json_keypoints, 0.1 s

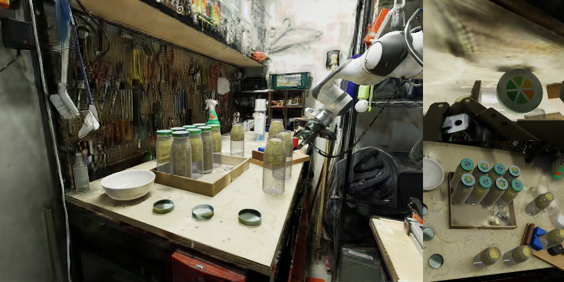R 432 -616 25, 60 36 -71, -51 86 1, 88. Camera 311 492 262, 46 -87 -19, -88 -47 -1
{"arm": {"points": [359.2, -659.6, 110.0, 459.1, -662.3, 24.6, 404.3, -569.6, 25.5]}}

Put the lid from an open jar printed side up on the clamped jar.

{"arm": {"points": [361.1, -659.9, 109.8, 461.2, -662.8, 24.6, 406.7, -570.2, 25.1]}}
